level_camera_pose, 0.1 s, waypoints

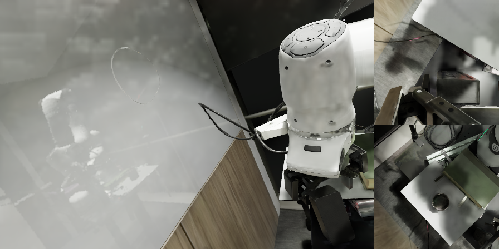R 173 335 358, 1 95 33, 100 -1 -2, 87. Camera 445, -9 18 98, 90 43 0
R543584340501595533600499498087

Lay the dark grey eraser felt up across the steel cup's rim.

R540585336502596527600500495088
